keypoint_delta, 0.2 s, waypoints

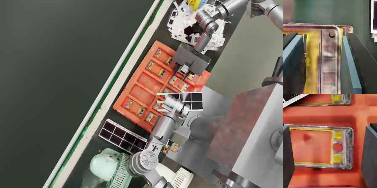R 179 1147 222, -35 77 -53, -84 0 55, 40. L 93 1151 -94, -23 85 -47, -90 -1 43, 20. Camera 1268, -1 99 11, 100 1 0

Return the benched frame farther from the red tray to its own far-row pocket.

R501502501496501502503501498 L507503499526503490509501505
